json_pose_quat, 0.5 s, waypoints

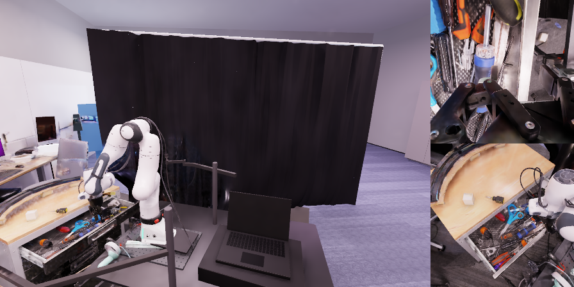R 331 73 -36, -6 3 -100, -99 9 7, 54. Camera -738 932 755, 31 -92 -24, -95 -32 0
{"arm": {"position": [0.331, 0.073, -0.036], "rotation": [0.015, 0.673, -0.739, -0.031], "gripper": 0.054}}

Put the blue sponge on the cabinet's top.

{"arm": {"position": [0.433, -0.003, -0.034], "rotation": [0.004, 0.690, -0.724, -0.007], "gripper": 0.060}}
